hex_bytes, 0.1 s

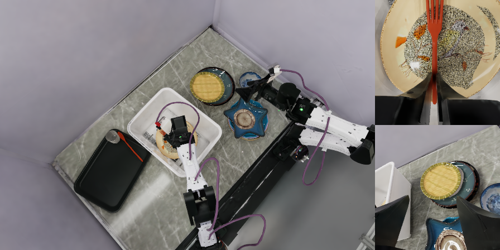R 247 886 459, -70 19 69, 69 41 60, 86. L -47 1058 245, -30 92 25, 65 0 76, 8. Camera 1119, 0 95 30, 100 0 0

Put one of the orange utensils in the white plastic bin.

8008008008008008000008008008008008008009F9
